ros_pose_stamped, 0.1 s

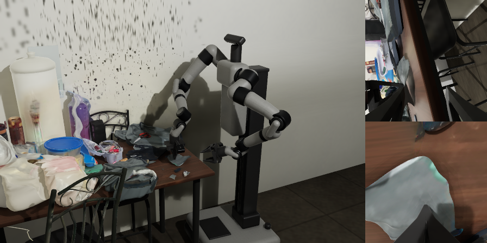R 366 64 28, 1 -1 -100, 100 1 1, 0. L 196 68 11, 77 -53 -35, -29 21 -94, 47. Camera 911 1702 867, -32 -88 -34, -94 34 0
right_pose: {position: {x: 0.3662, y: 0.0640, z: 0.0281}, orientation: {x: 0.704, y: 0.710, z: 0.000, w: 0.004}}
right_gripper: {position: 0.0000}
left_pose: {position: {x: 0.1957, y: 0.0680, z: 0.0109}, orientation: {x: -0.380, y: 0.730, z: -0.503, w: 0.265}}
left_gripper: {position: 0.0472}

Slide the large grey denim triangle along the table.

right_pose: {position: {x: 0.3623, y: 0.0639, z: 0.0220}, orientation: {x: 0.704, y: 0.710, z: -0.001, w: 0.003}}
left_pose: {position: {x: 0.1956, y: 0.0680, z: 0.0109}, orientation: {x: -0.380, y: 0.730, z: -0.503, w: 0.265}}
left_gripper: {position: 0.0484}
